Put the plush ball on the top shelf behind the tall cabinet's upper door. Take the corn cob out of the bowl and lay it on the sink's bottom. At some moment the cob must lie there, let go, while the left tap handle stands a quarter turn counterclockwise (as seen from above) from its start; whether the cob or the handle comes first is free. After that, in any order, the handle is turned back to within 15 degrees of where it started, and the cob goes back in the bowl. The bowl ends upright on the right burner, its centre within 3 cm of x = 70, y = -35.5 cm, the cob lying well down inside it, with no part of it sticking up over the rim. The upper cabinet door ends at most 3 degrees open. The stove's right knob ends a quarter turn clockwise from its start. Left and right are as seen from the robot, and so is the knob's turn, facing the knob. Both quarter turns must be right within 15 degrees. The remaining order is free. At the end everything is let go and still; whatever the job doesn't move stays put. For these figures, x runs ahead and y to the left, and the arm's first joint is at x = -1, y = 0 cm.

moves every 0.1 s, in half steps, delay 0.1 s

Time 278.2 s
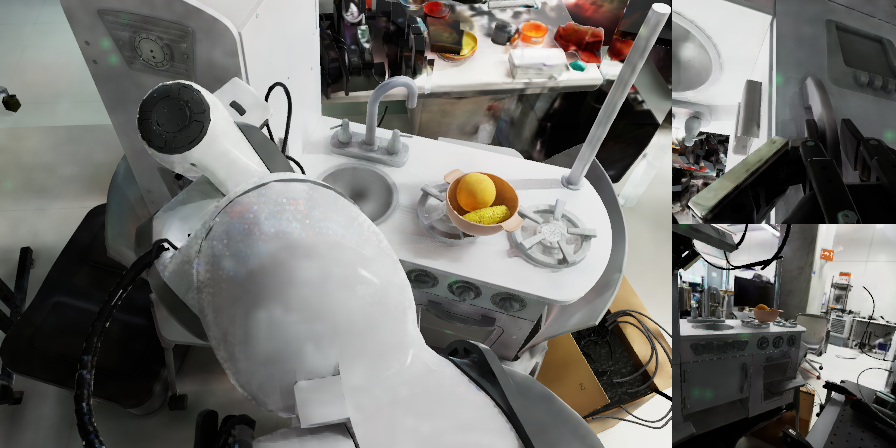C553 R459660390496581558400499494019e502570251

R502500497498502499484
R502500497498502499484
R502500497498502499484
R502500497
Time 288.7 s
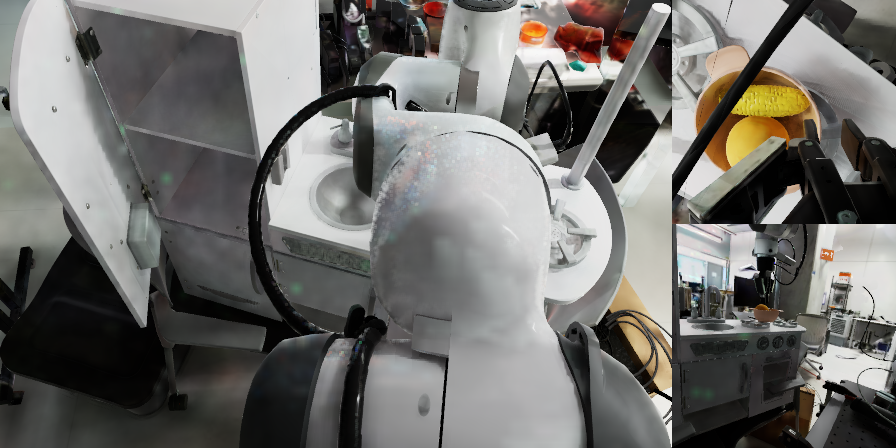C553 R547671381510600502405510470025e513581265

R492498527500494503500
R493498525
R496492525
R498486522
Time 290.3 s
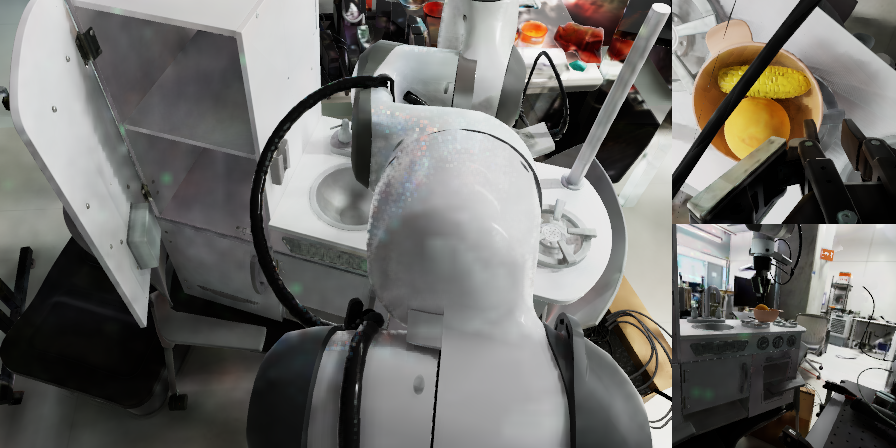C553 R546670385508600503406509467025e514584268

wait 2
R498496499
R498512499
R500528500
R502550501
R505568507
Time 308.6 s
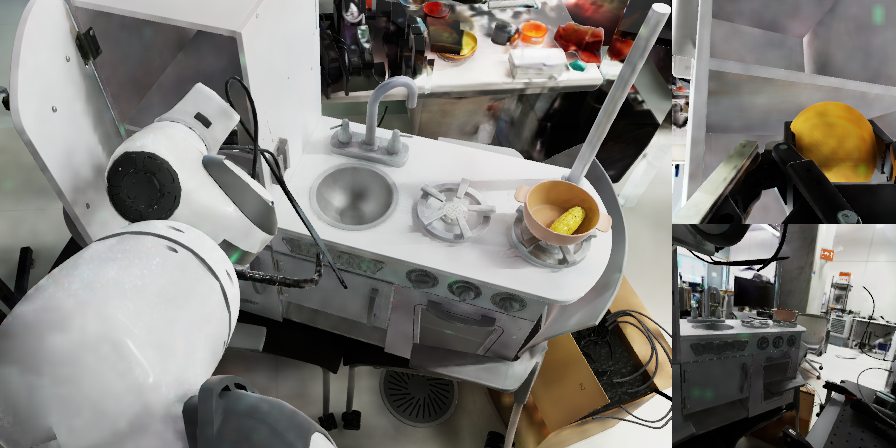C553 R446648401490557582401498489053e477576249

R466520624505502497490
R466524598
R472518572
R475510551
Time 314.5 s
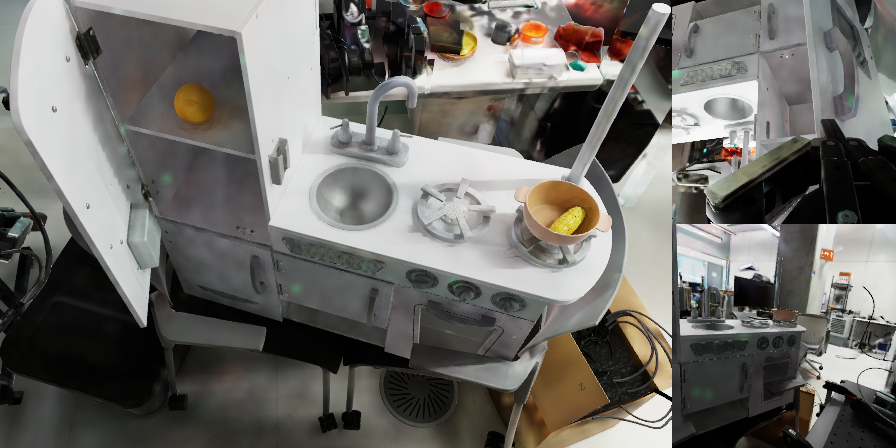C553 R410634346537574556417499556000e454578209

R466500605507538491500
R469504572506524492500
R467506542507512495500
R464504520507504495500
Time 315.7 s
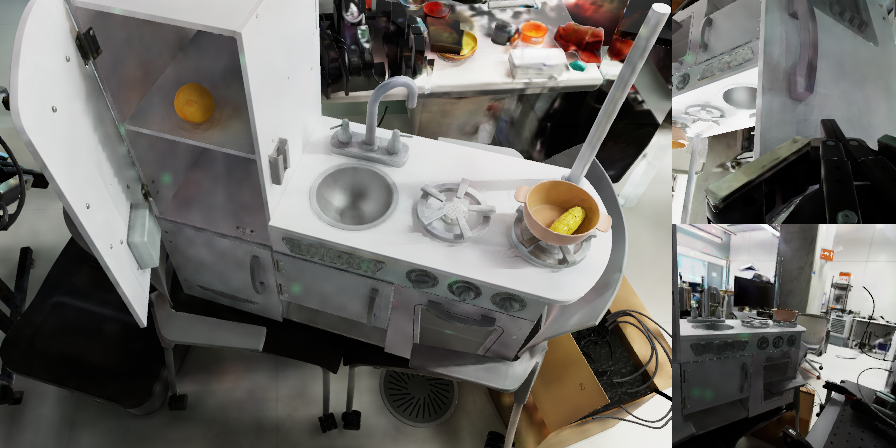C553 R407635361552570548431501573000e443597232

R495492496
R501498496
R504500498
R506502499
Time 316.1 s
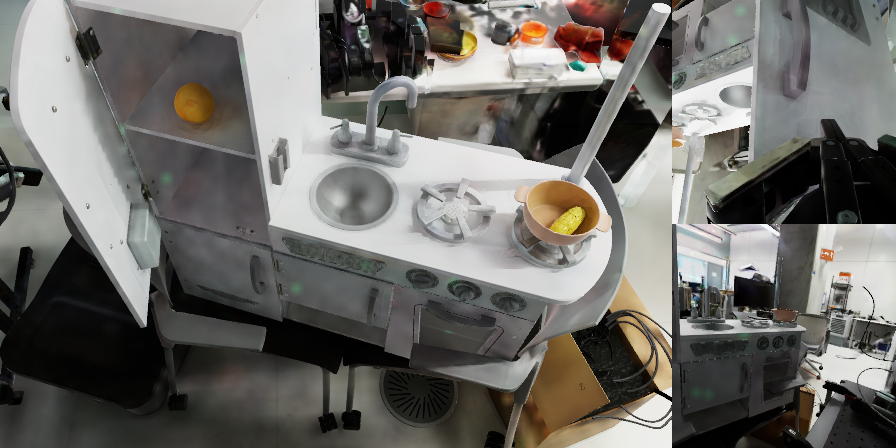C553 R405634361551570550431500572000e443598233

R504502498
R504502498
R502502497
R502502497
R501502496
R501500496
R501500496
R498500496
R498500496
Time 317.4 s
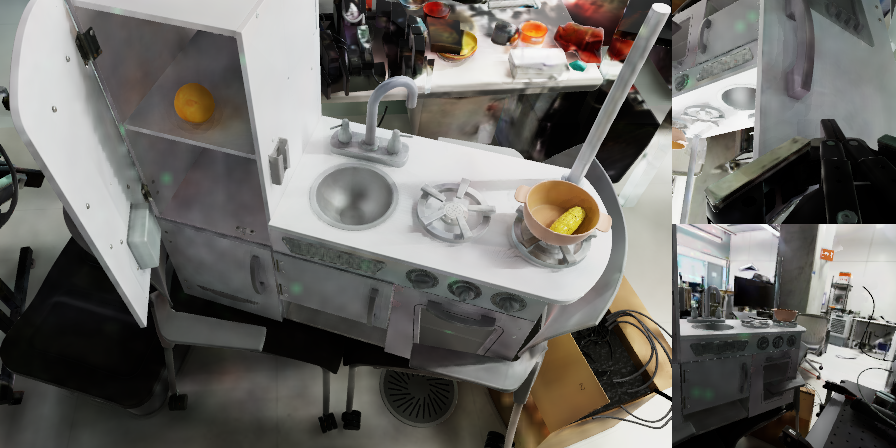C553 R406634360551571549431500572000e443597232

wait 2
R513498506500496500500
R528498507
R549498506500492500500
R566494506500490497500
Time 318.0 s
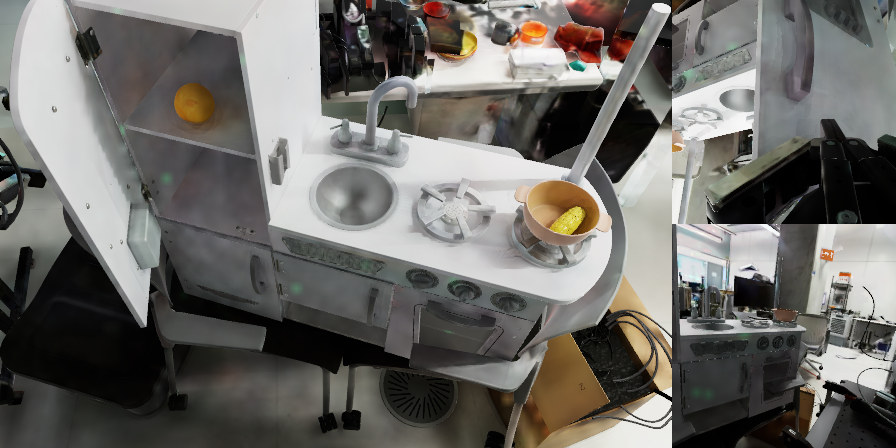C553 R407635361550571549430499572000e444595231

R585492506500478497500
R597492505500470497500
R609494507498462496500
R613498508497460498500
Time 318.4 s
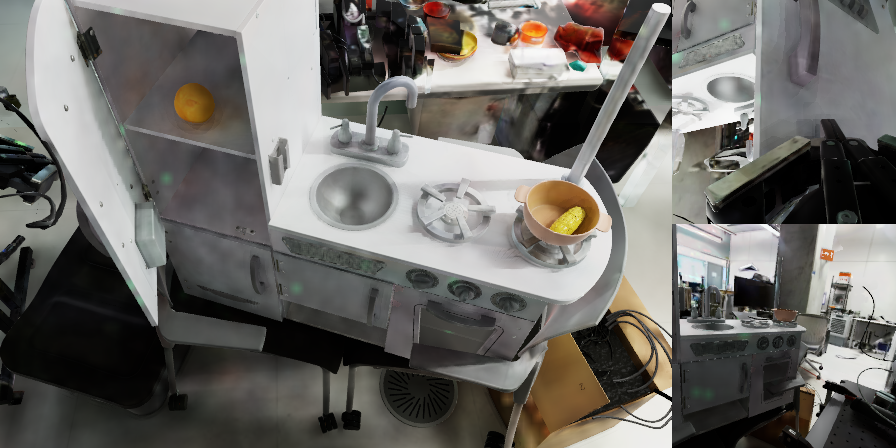C553 R416634365545570556423498564000e447587224

R613502515496458499500
R608500521494456501500
R602496532496456499500
R597490541497456500500
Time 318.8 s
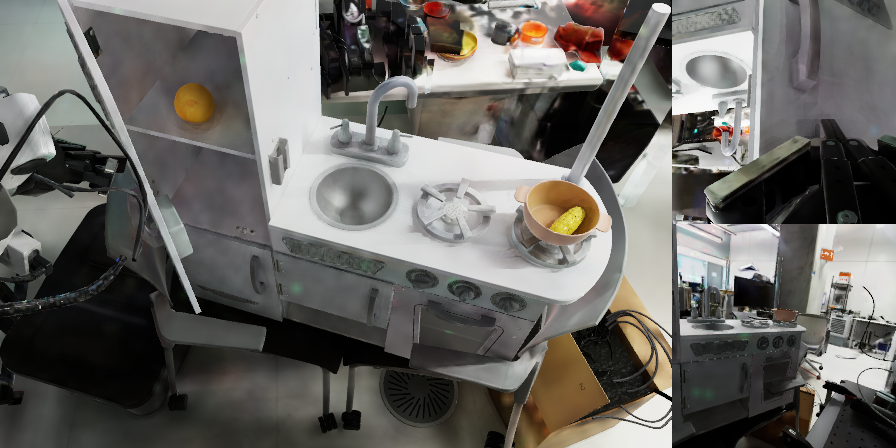C553 R431635369534570563412500548000e456576219

R592484552497456500500
R589480562500456500500
R584476574500456500500
R580474583502456501500
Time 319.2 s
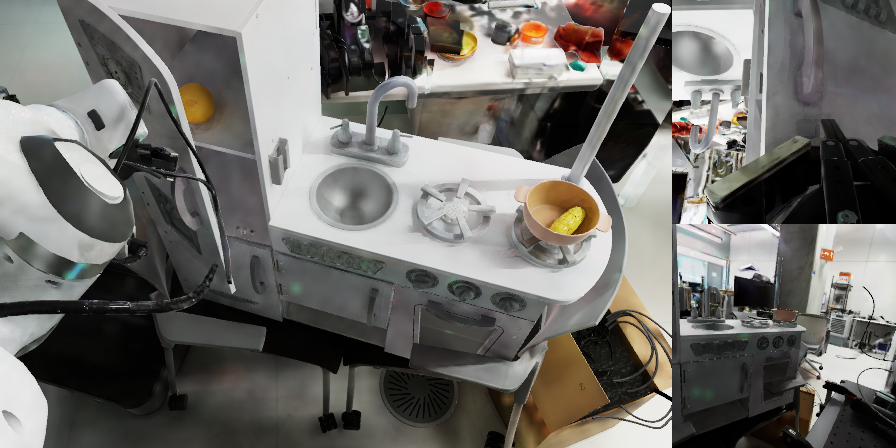C553 R443637375520571567404500528000e468569222

R568472584503458500500
R564468584503462500500
R553470575503468500500
R545470569504472498500
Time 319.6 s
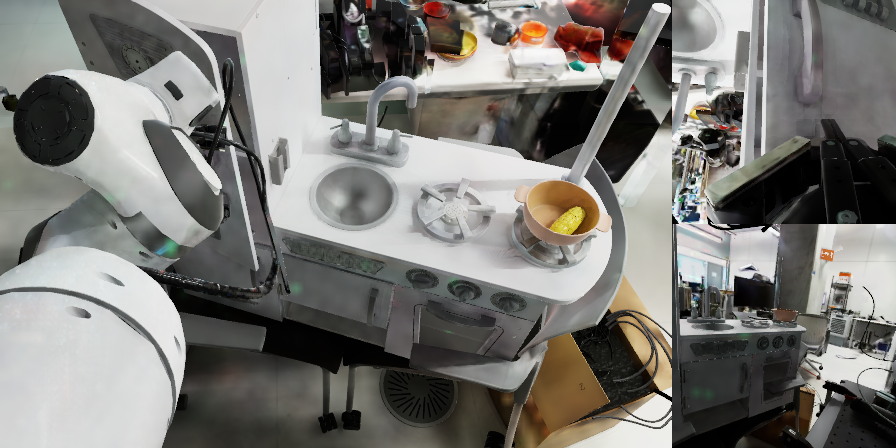C553 R452637384504572570400499508000e479565231

R534474554502482497500
R526478541504490495500
R524484531504498495500
R520486526
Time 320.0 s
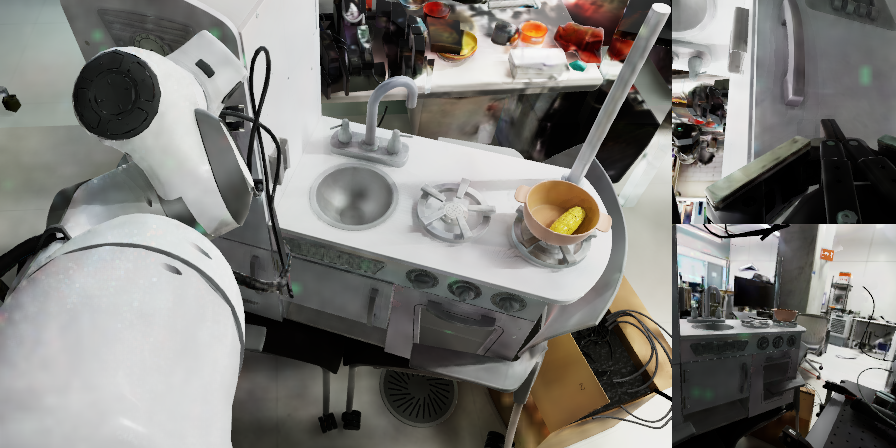C553 R454635389497571570400498497000e484565236

R523490526
R527490527
R526492525
R521496522
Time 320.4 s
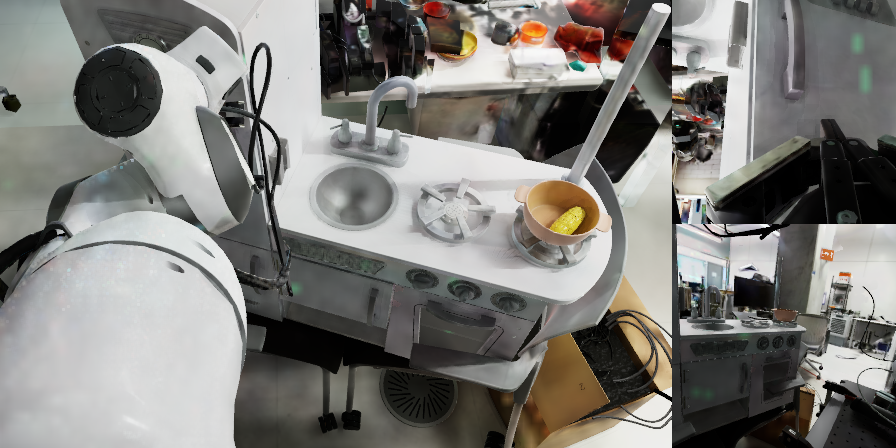C553 R454634389496571570400498497000e485565236

R510502516
R503506510
R496506505
R497504500
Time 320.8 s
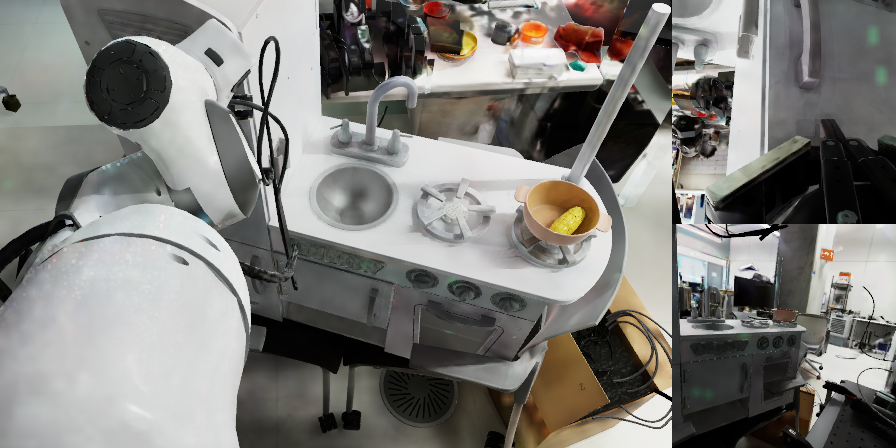C553 R457633392498570571400500498000e484566237

hold
R501498496
R502498497
R504498495
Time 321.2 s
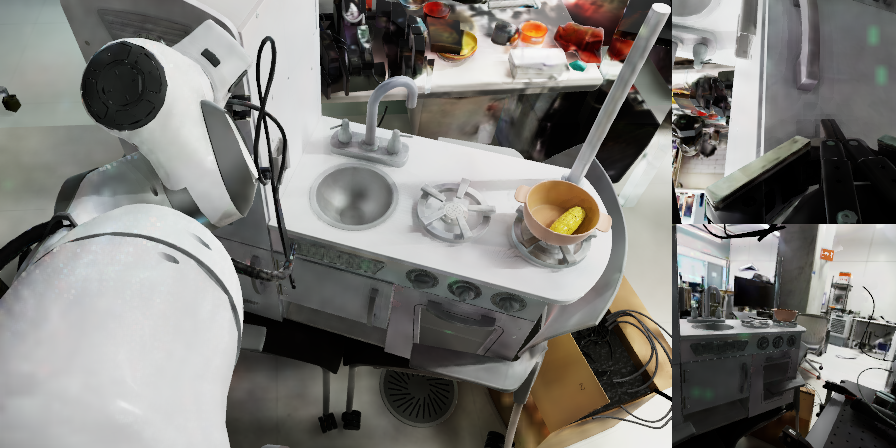C553 R457634393499570571400500498000e483566238

R504498495
R502498494
R502498494
R499498494
R499498494
R499498494
R498498496
R498498496
R498500496
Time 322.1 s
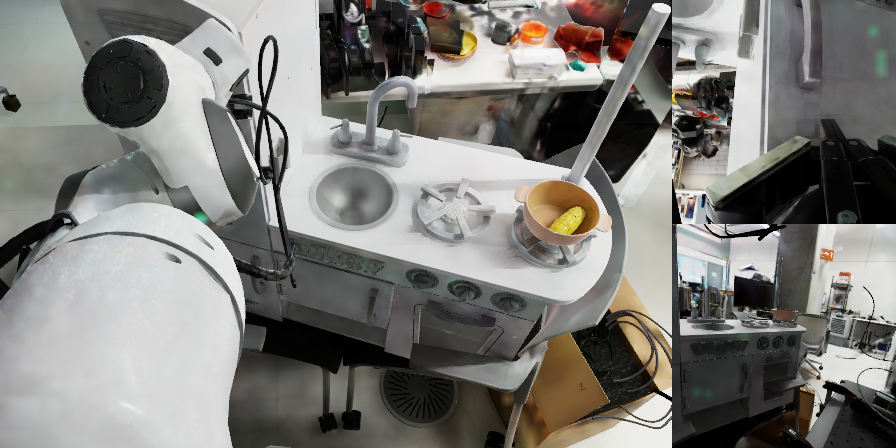C553 R457634393499570571400500498000e483566237

R498502496
R500502497
hold
hold
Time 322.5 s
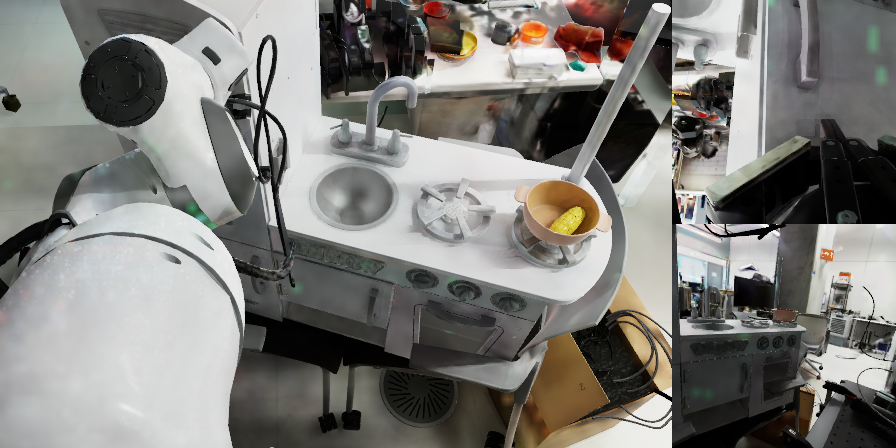C553 R457633392498570571400500498000e483566237

hold
R506502479
R508502461
R539506434496504499540
R565508414492508501540
R622518426484520500537
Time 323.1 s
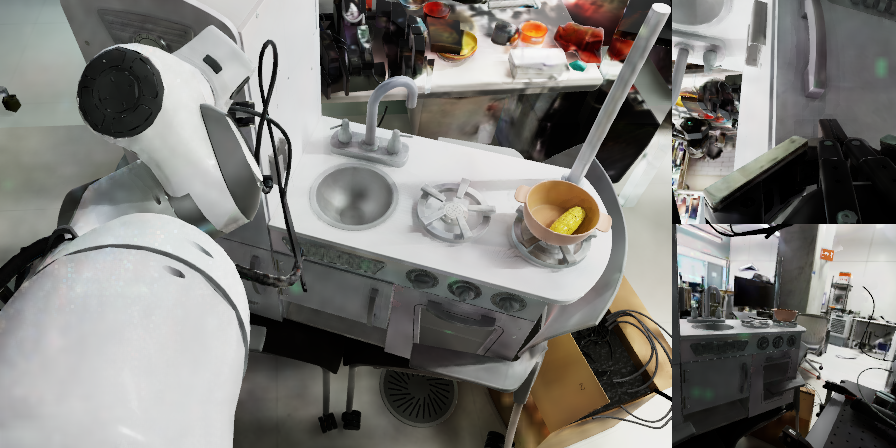C553 R460634388501571571400502500007e485564234

R663528442478530503528
R690534466475538503520
R699532481473542502511
R698530491474542500500
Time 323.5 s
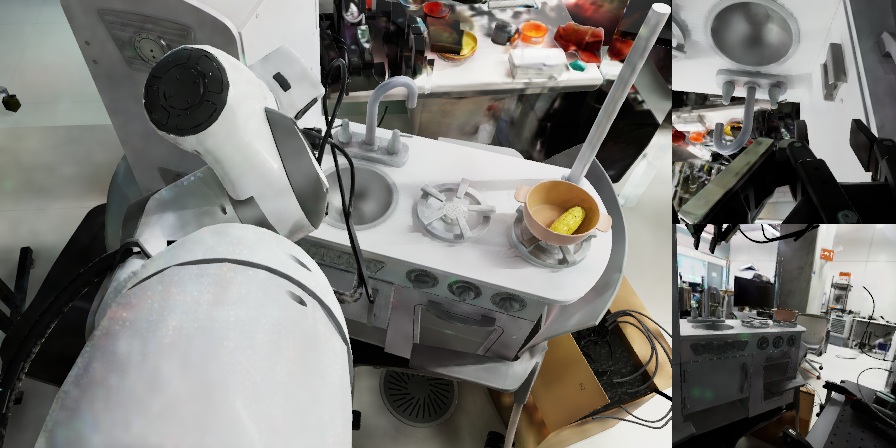C553 R480638380511578562401502514037e493560229

R698528498474544500500
R696524507474542497500
R697522515474542495500
R699526522473542492500
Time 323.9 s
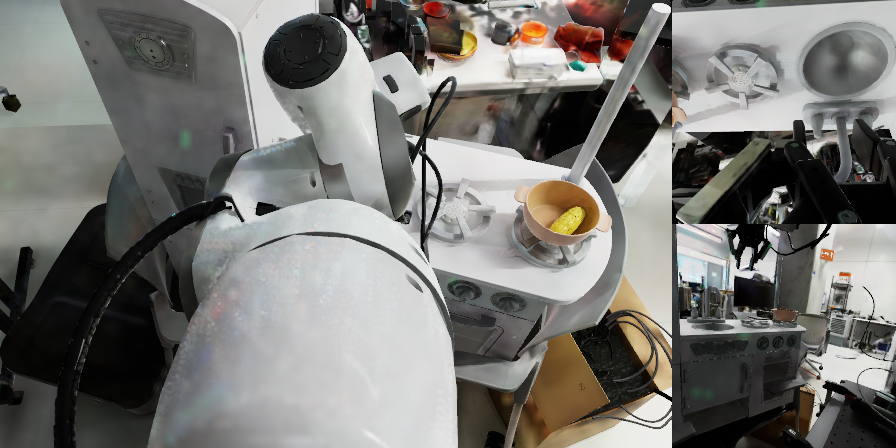C553 R512644375522586545407504536040e498560231

R700532527473542489500
R701538529471542488500
R703542533471542488500
R694552538473538489500
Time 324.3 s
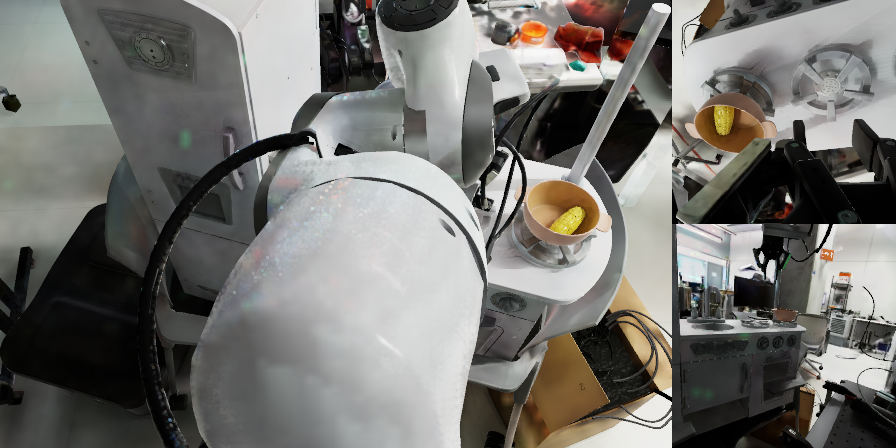C553 R543647373530592526418511556040e497564241

R684560541475534490500
R657576547479524491500
R630588551483516492500
R604604556489508494500
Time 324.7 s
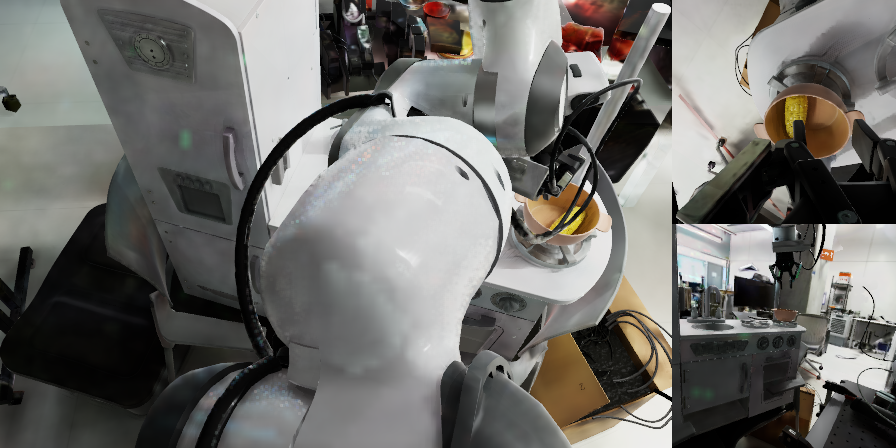C553 R573654373536593507432522570040e500576259

R587614558492502497500
R568604553
R556588549
R538560542
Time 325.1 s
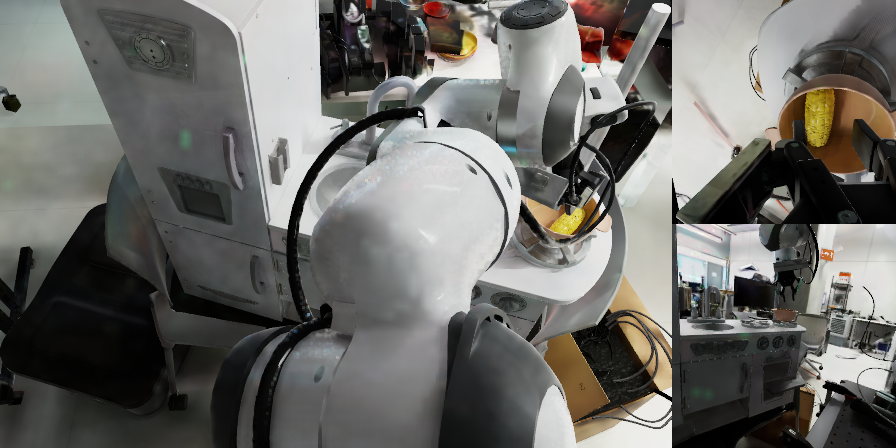C553 R584666376538593501435526572040e505586269

R523536539503494500500
R514522534504494501500
R509516530504494501500
R509518527504494501500
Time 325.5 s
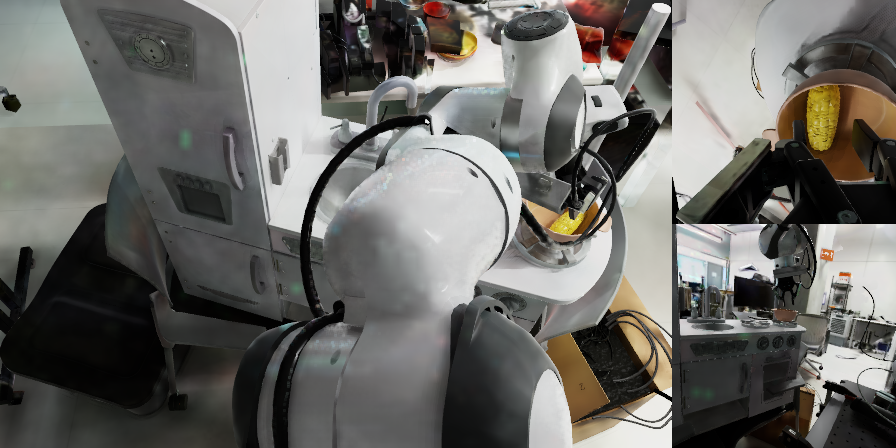C553 R588672378539592500436527572040e507591273

R509520525504494501500
R511520521
R510516516
R507510511
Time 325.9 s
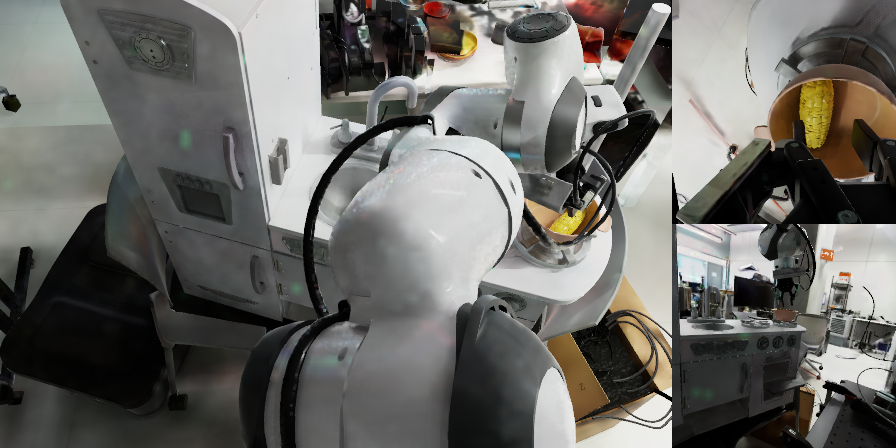C553 R588673380538593502434526571040e508592274

R502502507
R498496503
R496494499
R497496498
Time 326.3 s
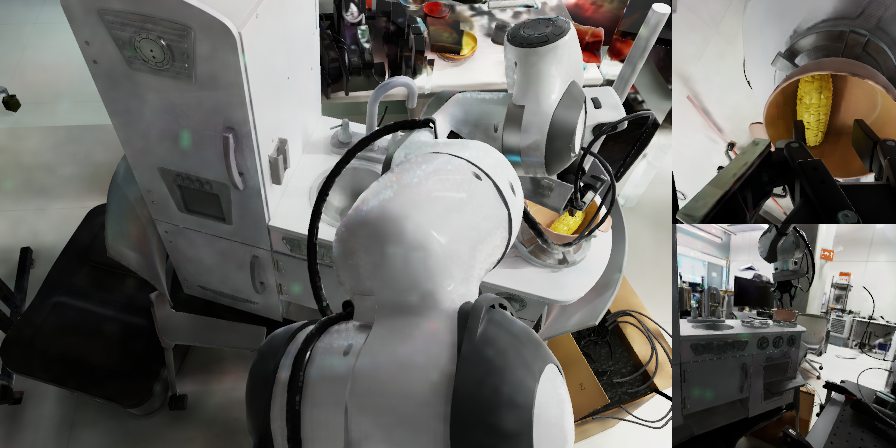C553 R589674382538592503434526570040e509594275

R498498496
R497498495
R497498495
R497498495
R497498495
R497498495
R507510495499502502500
R515522494498502503500
R525540494
R534558496495502503500
R536568500
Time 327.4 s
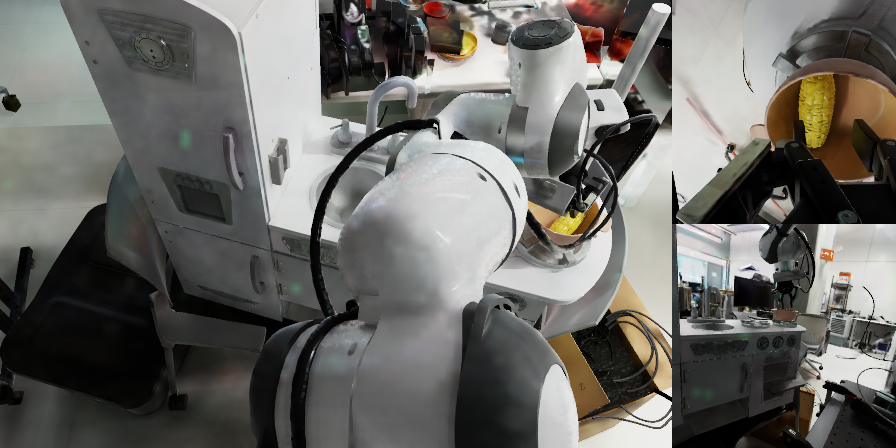C553 R591676381537593502434525571040e510594275

R535570507
R530560514
R525550517
R518532516
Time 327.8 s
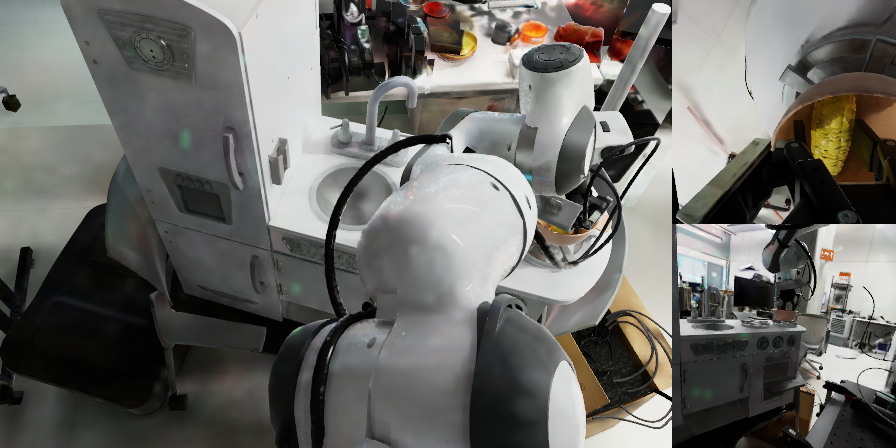C553 R594684379536593500434526571040e512598277

R513520516
R510510513
R509508512
R509508512501500498460
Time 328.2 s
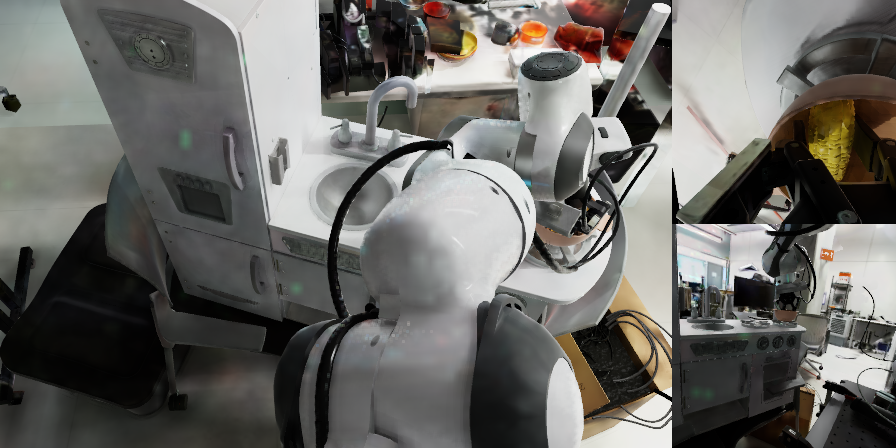C553 R595687380536593500434526571040e513600278

R509508512501500498460
R507508508501500498463
R503506505500500500469
R502506501500500500469
